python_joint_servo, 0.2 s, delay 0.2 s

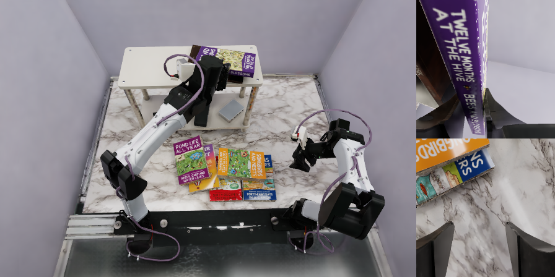R joints -24 71 53 -68 -42 -84, 216 -304 123, 30 59 -75, 89 -46 -1, 64. L joints -43 101 111 -29 -28 -99, 421 -22 401, 93 -23 -30, 29 -8 95, 19. Camera -146 52 945, 49 -2 -87, -3 -100 0
right.servo_j([-0.411, 1.241, 0.928, -1.180, -0.725, -1.467])
right.gripper.move(0.064)
left.servo_j([-0.750, 1.767, 1.944, -0.513, -0.482, -1.735])
left.gripper.move(0.019)

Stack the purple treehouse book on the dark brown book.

right.gripper.move(0.065)
left.servo_j([-0.724, 1.801, 1.975, -0.530, -0.592, -1.776])
left.gripper.move(0.000)
